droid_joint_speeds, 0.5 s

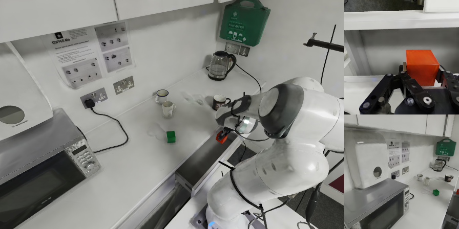R joints -8 -16 -55 -159 -1 155 -62, 234 -338 -1, 23 2 -97, -1 100 2, 50. Camera -16 332 770, 54 -51 -67, -70 -72 -1

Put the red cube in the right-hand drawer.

[0.23, 0.86, 0.12, 0.21, 1.99, -0.10, -1.46, 0.88]
